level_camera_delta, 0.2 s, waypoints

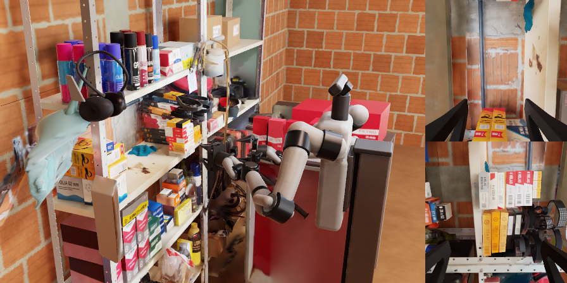R 119 780 2025, -99 0 17, 0 -100 0, 89. L -39 682 1743, -72 0 69, 0 100 0, 56. Base. Camera 825, 0 34 94, 100 0 0

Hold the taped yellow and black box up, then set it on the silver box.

R500500500 L500500500500500500499 B509502500
